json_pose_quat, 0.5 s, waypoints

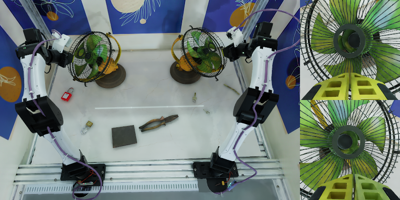R 493 -369 273, 63 43 -64, 57 -82 0, 0. L 474 358 274, 62 -36 -70, -50 -86 -1, 0. Camera -178 -13 962, 51 0 -86, -2 -100 -2
{"right": {"position": [0.493, -0.369, 0.273], "rotation": [0.124, -0.865, -0.272, -0.403], "gripper": 0.000}, "left": {"position": [0.474, 0.358, 0.274], "rotation": [0.098, 0.890, -0.241, 0.375], "gripper": 0.000}}

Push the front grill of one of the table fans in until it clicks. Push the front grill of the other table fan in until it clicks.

{"right": {"position": [0.497, -0.356, 0.250], "rotation": [0.124, -0.867, -0.267, -0.402]}, "left": {"position": [0.478, 0.345, 0.250], "rotation": [0.098, 0.890, -0.238, 0.376]}}
